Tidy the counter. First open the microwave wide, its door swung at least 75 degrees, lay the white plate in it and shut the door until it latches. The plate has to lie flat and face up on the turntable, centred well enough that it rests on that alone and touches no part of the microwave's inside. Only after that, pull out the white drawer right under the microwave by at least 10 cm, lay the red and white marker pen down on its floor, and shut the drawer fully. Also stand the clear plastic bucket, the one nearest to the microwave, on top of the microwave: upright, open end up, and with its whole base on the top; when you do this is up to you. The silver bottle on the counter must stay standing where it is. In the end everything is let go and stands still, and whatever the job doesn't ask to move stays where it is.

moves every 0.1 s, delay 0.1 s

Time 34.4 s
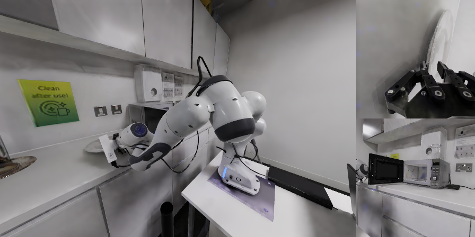C514 R400584397431552551458415531031e537511329

R503503498
R503503498
R503503498499500499470
R503503498499500499470
R502502499499500499472
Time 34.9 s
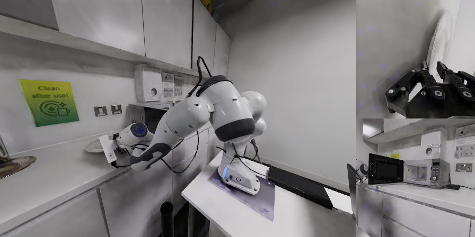C514 R400585397431552550458415531019e537512329

R502498501499501499482
R501497502500501499485
R501497502500501499485
R501497502500501499485
R501497502
R502497502
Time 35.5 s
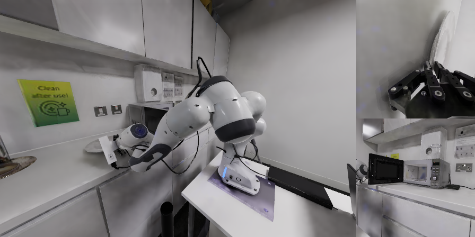C514 R400586397432553550458415531016e537512329

R502497502
R502498502
R504489500501500502490
R505479499502500503490
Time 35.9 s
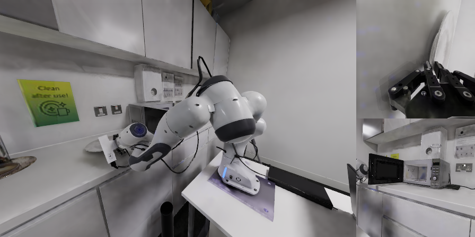C514 R400585397432553551458415531015e538511328

R509458497505500507490
R514442495507499509487
R522428493508499510490
R527421492508498509494
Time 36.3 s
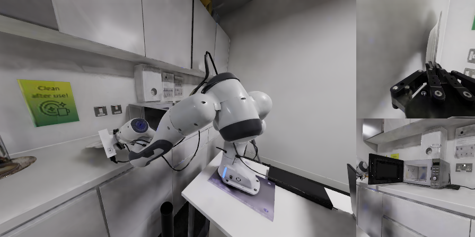C514 R402571397430547553463412529006e544509326

R532414493506497508495
R534406496505496507495
R537404499503495505495
R538406500501495504495
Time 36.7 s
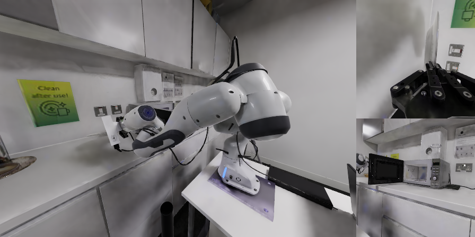C514 R411549396427540556467408523006e558503322

R540411501501495503495
R540414502501494503495
R542420505501493503495
R543423508502493503495
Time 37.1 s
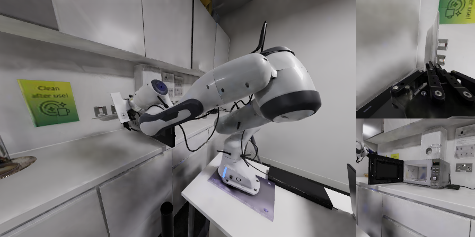C514 R425523398426541553467409524006e576491326

R547430514502493503495
R550435519503493503495
R554441525503493504495
R558446530503493504495
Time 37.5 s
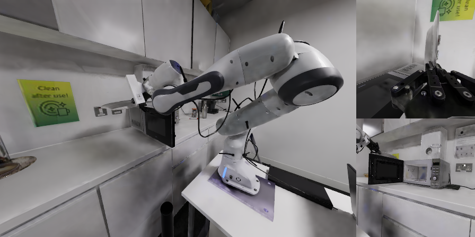C514 R438510404424543549464410524006e591484333

R562453535504493504495
R565457539504493504495
R568463542504493504495
R572465545504493504495
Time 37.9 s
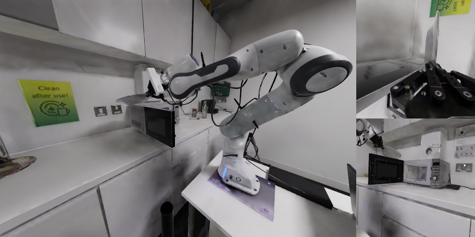C514 R456503416422546543461411524006e608479343

R575465546505493505495
R577465545505494505495
R578465545505494506495
R579465544505494506495
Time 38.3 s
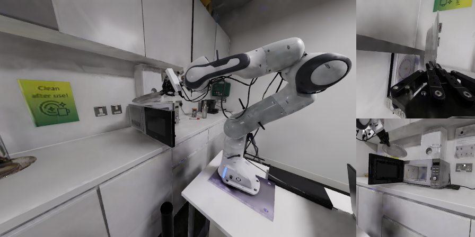C514 R475501432420548537457412522006e624481352

R576467543505494506495
R573470542505493506495
R565479540505492506495
R558486539505491506495
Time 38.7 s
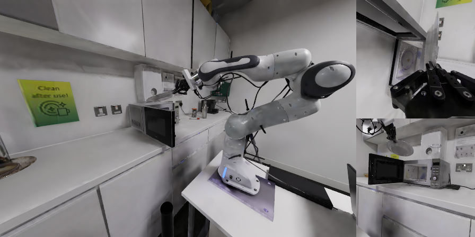C514 R496500447418549530455413520006e637489356

R547497536505490506495
R538505534505488506495
R527515531504487506495
R520522530504486506495
